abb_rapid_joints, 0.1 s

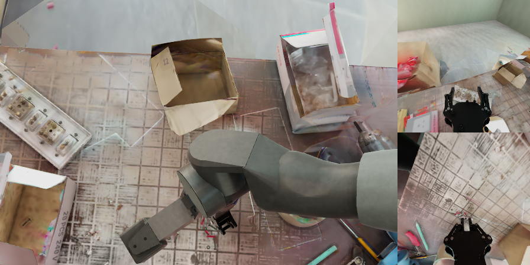R joints 98 18 -119 -105 27 40 53, 321 -30 14, 1 0 -100, 81 59 0, 13. L joints 12 64 -22 -125 -81 54 13, 471 333 212, 80 -23 -56, -26 -96 2, 70. Camera 149 -22 949, 31 3 -95, 9 -100 0
T_ROB_R: MoveAbsJ [98.0,18.3,-119.1,-104.8,27.0,39.8,53.0], vmax, fine, tool0;
T_ROB_R: g_MoveTo 13.0;
T_ROB_L: MoveAbsJ [12.1,64.2,-21.9,-124.5,-80.8,54.4,13.0], vmax, fine, tool0;
T_ROB_L: g_MoveTo 70.2;

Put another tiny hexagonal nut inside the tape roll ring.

T_ROB_R: MoveAbsJ [97.5,18.1,-119.5,-104.5,26.7,39.8,52.7], vmax, fine, tool0;
T_ROB_R: g_MoveTo 11.7;
